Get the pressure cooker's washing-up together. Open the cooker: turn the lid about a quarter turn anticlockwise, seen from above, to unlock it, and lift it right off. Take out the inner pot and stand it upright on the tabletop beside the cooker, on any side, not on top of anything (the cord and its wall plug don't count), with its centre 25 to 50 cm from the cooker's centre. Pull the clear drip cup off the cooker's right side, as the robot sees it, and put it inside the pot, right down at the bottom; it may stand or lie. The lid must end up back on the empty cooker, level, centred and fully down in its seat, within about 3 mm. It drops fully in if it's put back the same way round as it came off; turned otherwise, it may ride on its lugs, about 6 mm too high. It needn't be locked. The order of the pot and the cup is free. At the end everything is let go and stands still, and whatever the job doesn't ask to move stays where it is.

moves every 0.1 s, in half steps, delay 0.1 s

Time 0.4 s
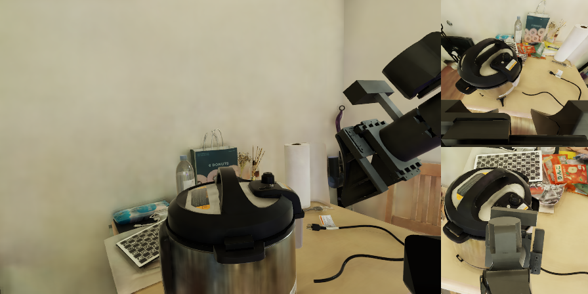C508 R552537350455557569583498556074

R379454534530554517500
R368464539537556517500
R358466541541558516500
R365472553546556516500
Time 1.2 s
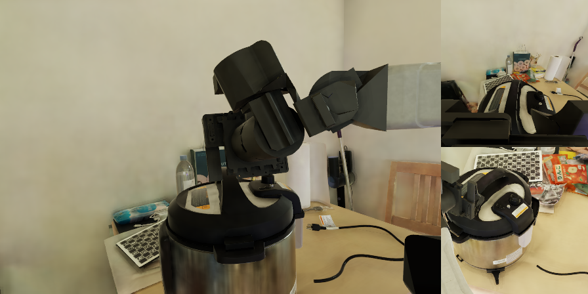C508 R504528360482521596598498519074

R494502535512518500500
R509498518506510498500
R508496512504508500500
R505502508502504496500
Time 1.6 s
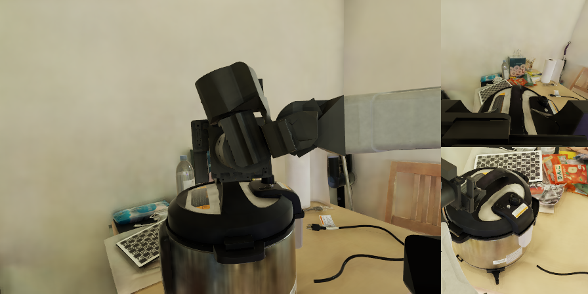C508 R502528365489514598599499511074

R505506508501504494500
R503508508
R502510506
R498510504
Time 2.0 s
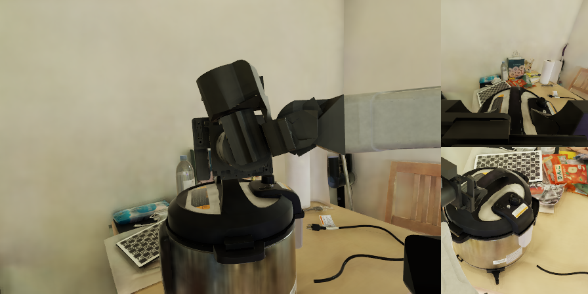C508 R503527366491513599600499509074

R496514500
R494512499
R499508498
hold
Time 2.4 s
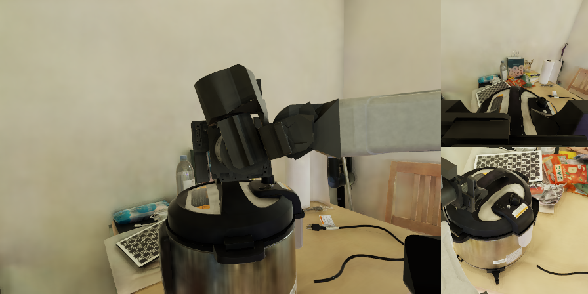C508 R502528367491513599600498509074

hold
hold
R499508517503500501500
R497514533
R496520543506500501500
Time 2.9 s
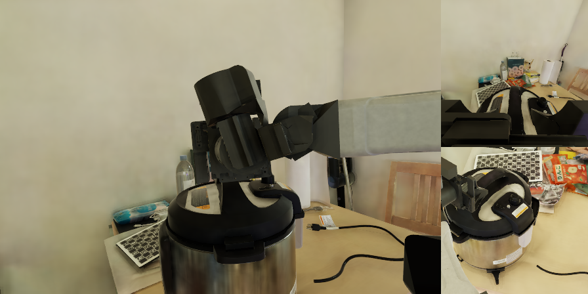C508 R502528367492513599600498509074

R495524537
R491528530
R485526521502494499500
R484524520502494499500
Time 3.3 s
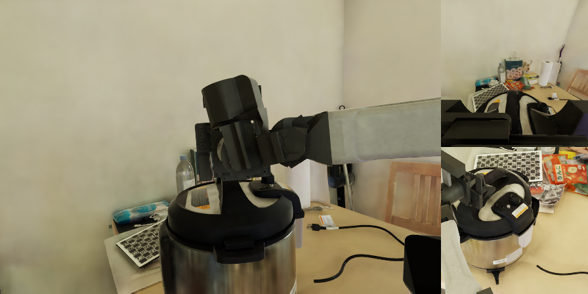C508 R503529373493510599600498507074

R488524522
R491524523
R491524523501496497500
R491522520
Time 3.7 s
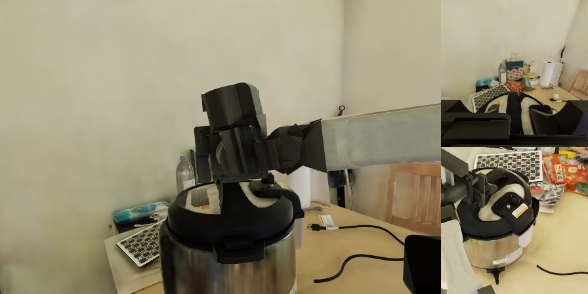C508 R502530376493509599600499507074

R489520516502496499500
R490518511
R492518505
R493518504
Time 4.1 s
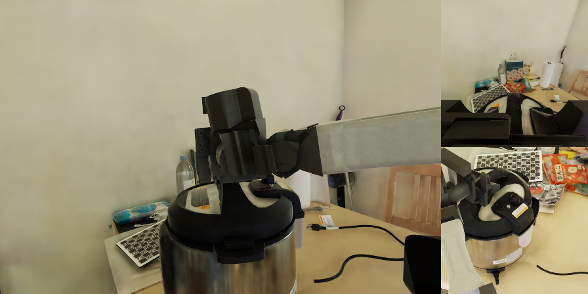C508 R502531378493508599600499507074

R492520503
R495520503
R495518503
R497514502
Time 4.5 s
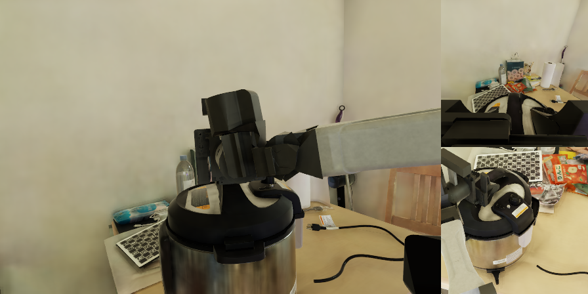C508 R502532378492508599600499508074

R498506501
hold
hold
hold
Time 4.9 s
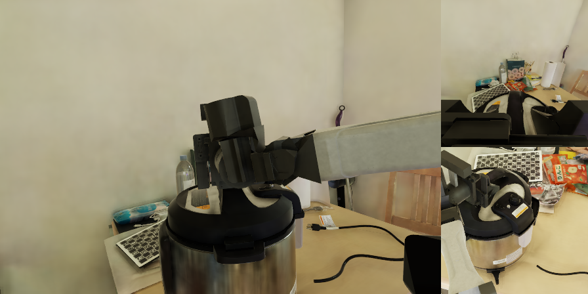C508 R501534378491509599600498509074

R500498500500500500460
R500498500500500500460
R500498500500500500460
R500498500500500500462
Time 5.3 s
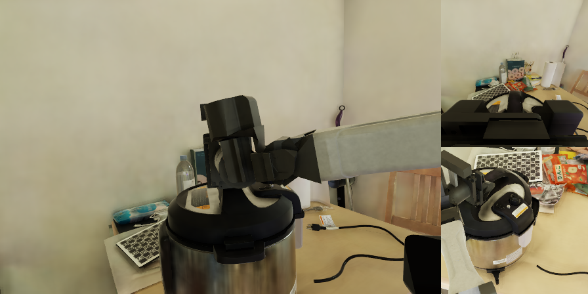C508 R501534378490509599599498510030

R503498501500502500471
R503498501500502500471
R503498501500502500472
hold
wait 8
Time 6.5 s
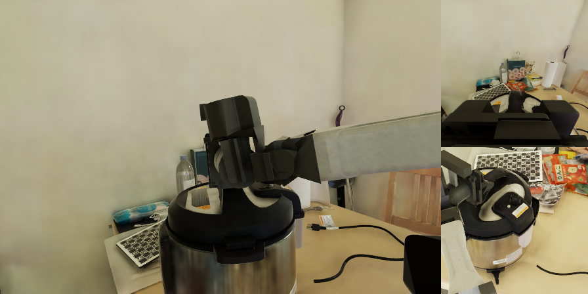C508 R501534378490509599599498510029

hold
hold
R500498500500484500490
R499498498501468502490
R499498498501452502490
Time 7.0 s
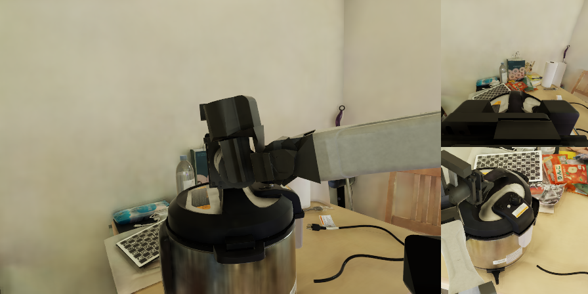C508 R501534378489509599599498511029

R496500498500442500490
R496500498500442500490
R495500496500442500490
R495500496500440500490
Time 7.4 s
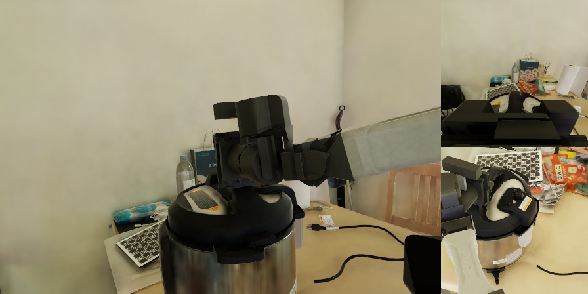C508 R500534378464509593593498536029

R495500496500440500490
R496500493499438503490
R496500493499438503490
R496500493500436504490
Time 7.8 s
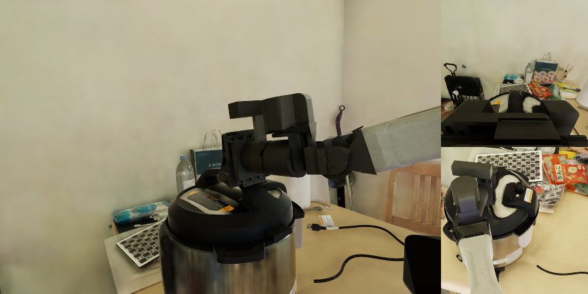C508 R500534378441510580580498560029

R496500493499436506490
R495498492499436506490
R496498490500438507490
R496498490500438507490
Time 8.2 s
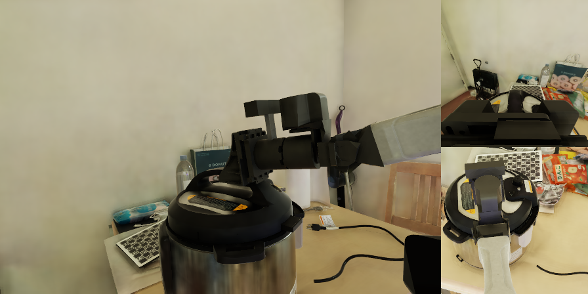C508 R499534377420511559559498581029

R496498490498440508490
R496498490497440507490
R496498490497440507490
R496500490496440505490
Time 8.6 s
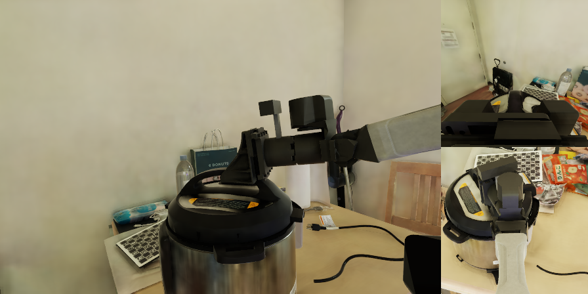C508 R499534376406510533534500594029

R498500489496440505490
R499500491498442504490
R499500491498444504490
R499500491498462504490
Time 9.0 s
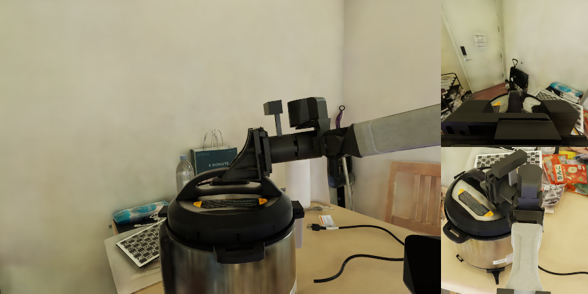C508 R499533376400509503503501600029

R498500494498478504490
R500500496497492502490
hold
hold
